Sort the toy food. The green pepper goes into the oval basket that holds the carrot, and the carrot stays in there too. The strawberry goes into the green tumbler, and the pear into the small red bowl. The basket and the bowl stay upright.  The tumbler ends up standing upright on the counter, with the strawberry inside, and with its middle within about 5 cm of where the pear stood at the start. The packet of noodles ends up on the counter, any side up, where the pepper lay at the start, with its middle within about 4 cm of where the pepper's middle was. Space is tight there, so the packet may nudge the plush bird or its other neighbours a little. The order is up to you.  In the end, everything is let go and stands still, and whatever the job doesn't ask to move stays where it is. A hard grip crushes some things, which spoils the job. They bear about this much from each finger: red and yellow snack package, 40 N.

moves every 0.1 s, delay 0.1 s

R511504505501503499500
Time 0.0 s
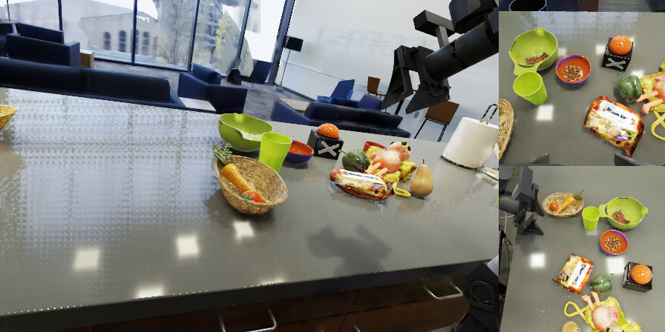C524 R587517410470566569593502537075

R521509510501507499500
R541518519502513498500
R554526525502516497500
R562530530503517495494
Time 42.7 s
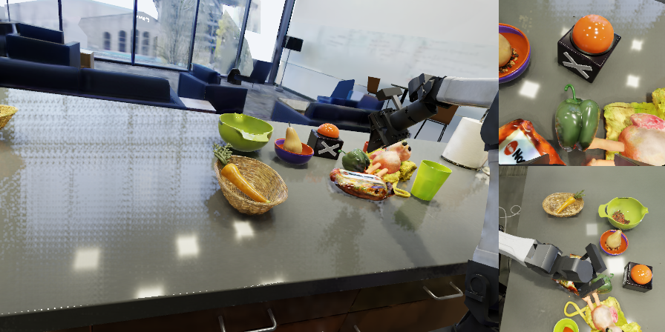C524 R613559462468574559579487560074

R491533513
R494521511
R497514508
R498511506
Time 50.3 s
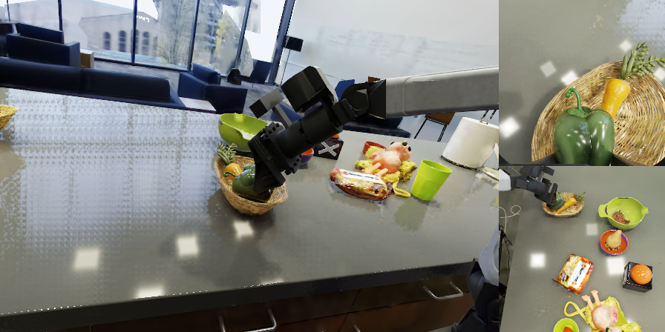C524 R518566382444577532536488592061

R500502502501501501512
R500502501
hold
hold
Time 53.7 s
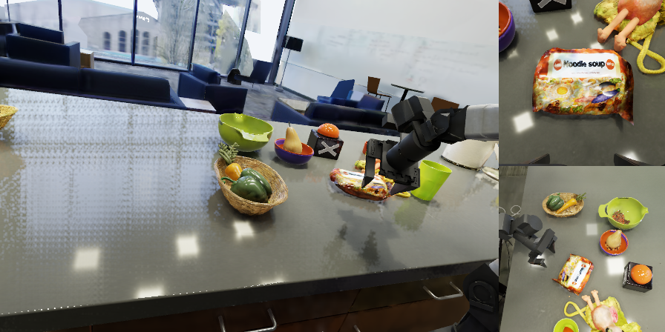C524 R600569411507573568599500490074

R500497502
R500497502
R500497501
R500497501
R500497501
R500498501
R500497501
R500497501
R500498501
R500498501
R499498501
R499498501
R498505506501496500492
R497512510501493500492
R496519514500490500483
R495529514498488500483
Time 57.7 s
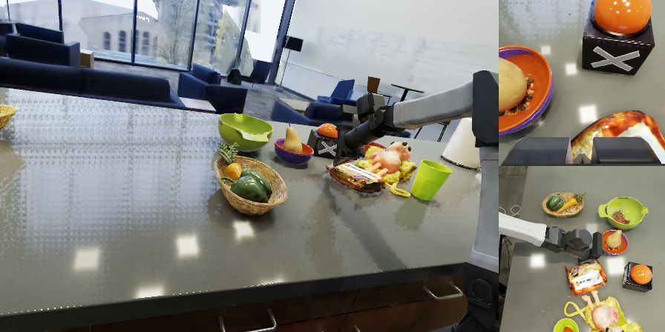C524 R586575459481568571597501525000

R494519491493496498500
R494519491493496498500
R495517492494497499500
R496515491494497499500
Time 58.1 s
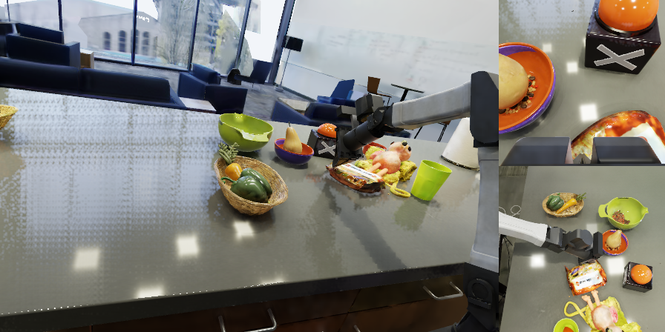C524 R585576459480569569596501527000

R498513492495498499500
R500512493496499499500
R501510494496500499500
R502508494497501499500
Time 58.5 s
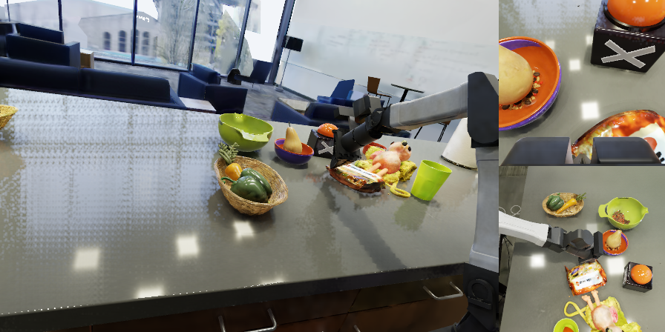C524 R584578458479570568596501529000

R502508495497501499500
R502507495497501499500
R503507495
R503506496
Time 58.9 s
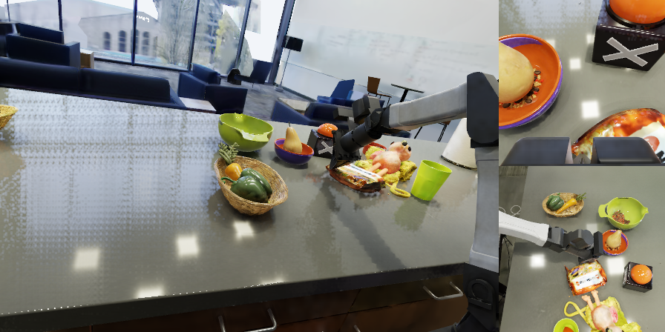C524 R583578458479571567596501529000

R503505496
R503505497
R503505497
R502504497
R502504497
R502504497
R502504498
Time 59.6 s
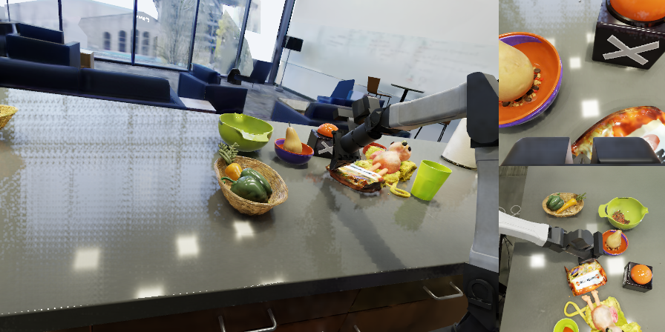C524 R583579457479572567596501529000

R502504498
R502503498
R502503499
hold
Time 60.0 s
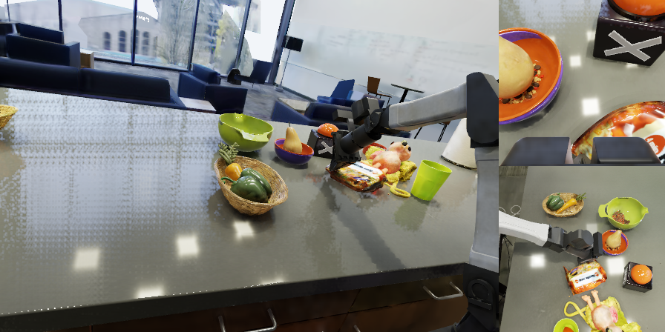C524 R583581456479574564596502529000

R499492507504500501500
R500500500500500500500
R500500500
hold
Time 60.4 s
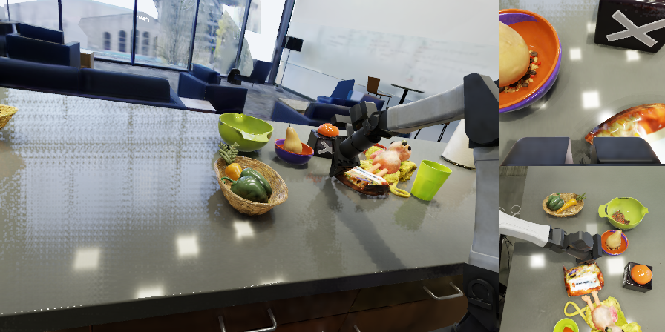C524 R584583454480576562596502529000

hold
R499488498501501500500
R499477495501502500500
R499462491502505500514
R500447488503507500506
R503438480504513501518
R507428480508519501508
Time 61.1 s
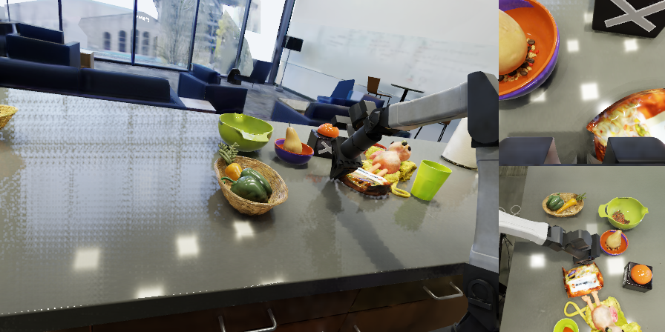C524 R585583448485582556597501525008

R512429480513528502540
R516438475515535502522
R521456473516539502532
R523467476517541502514
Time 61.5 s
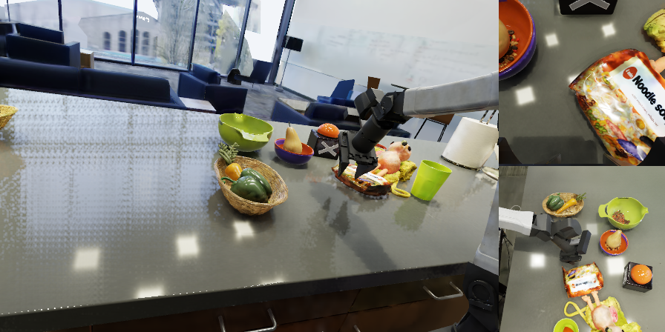C524 R590574434503584555600497500050

R520471486519536502517
R515468497521532503500
R508465508523524504508
R503463514523518505500
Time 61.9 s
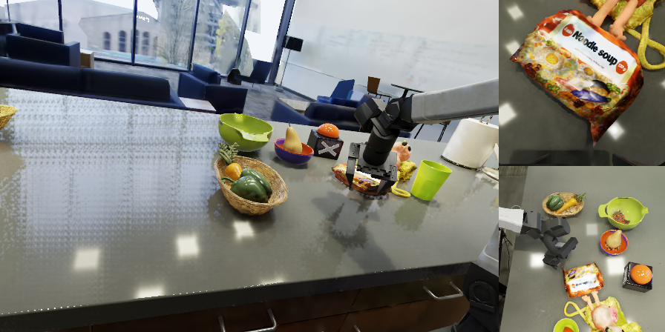C524 R599577421527582550594489468070

R497463518522511506500
R493463521520507506500
R490463523519503507500
R489463524519502507500
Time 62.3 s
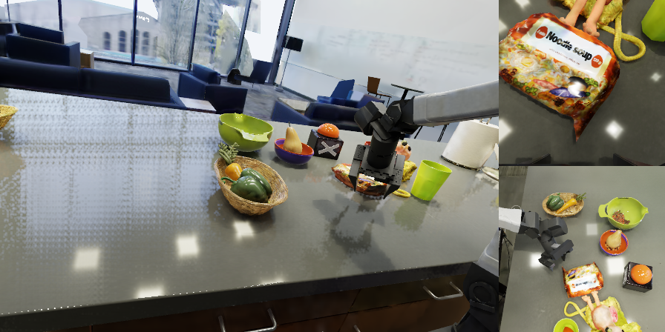C524 R602576419535579550590488457072

R489463524518501507500
R489463524518500507500
R489466524517500507500
R489472523515500506500
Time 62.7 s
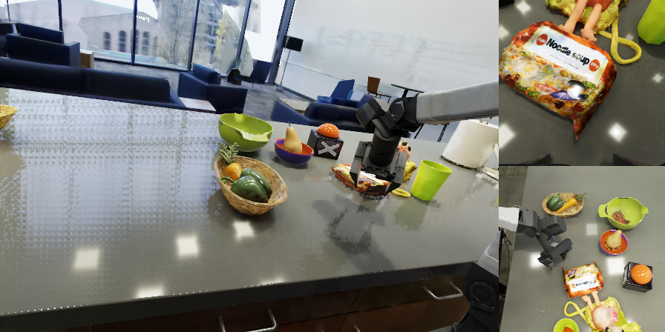C524 R602573420534577553589491456072

R491482519511500504500
R493491513507500503500
R497497507503500501500
R499499503
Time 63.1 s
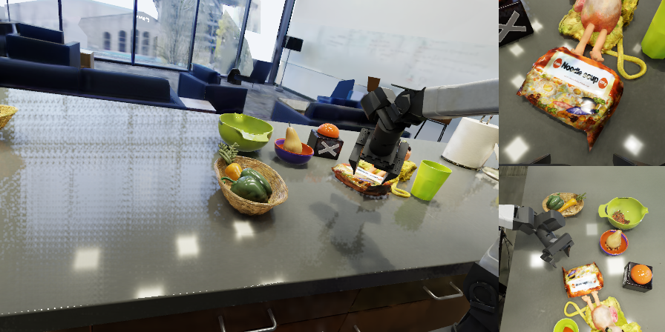C524 R599567425531572562589500455072

R500500500
hold
R501502499
R501502499
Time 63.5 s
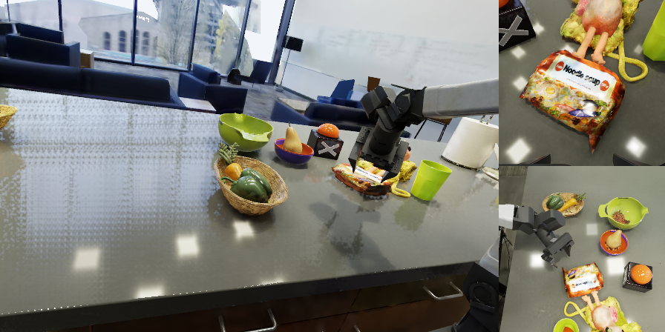C524 R599567425531572562589501455072

R501502499
R501502499
R501502499
R501502499
R501502499
R503508501
R505515503
R507521506
R508528506
R510531506
R508528506497500500500
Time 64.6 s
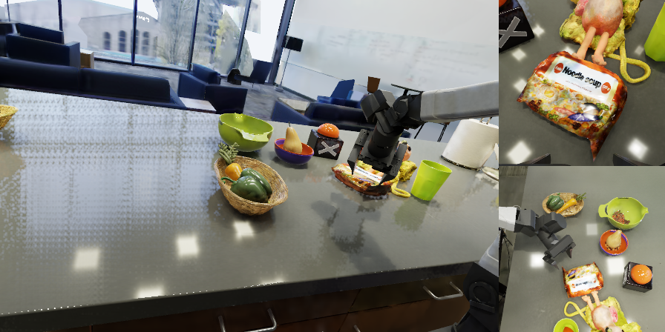C524 R600570427532571563589501454072

R505523506
R503520506
R502519503
R502519502498497501500
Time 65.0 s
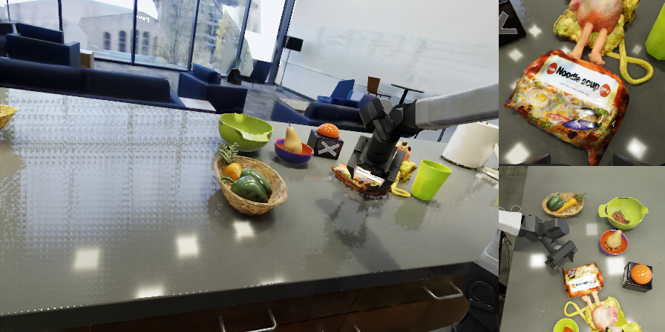C524 R602574430533571562588501453072

R500517505497497501500
R499515510497496501500
R496512515497496500500
R493507520499496501500
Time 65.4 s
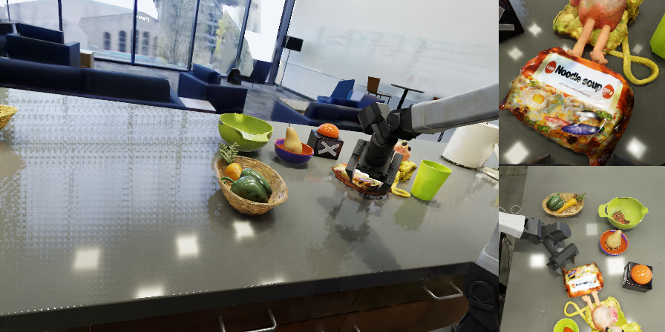C524 R603577431533572562589500454072

R491502523500497501500
R490502523
R490504521499499501500
R490506519498501501500
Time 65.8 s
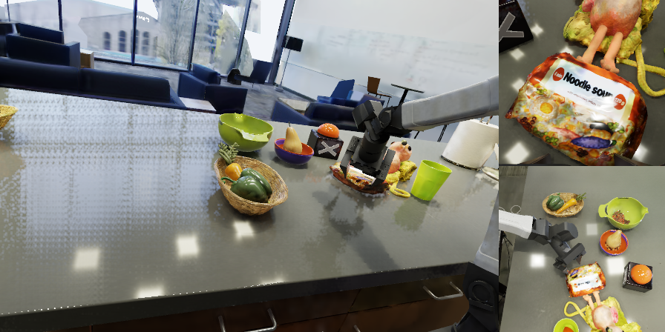C524 R601577439532571563589501454072

R491507516497503501500
R491508515497506501500
R491509514497508500500
R491510513497510500500
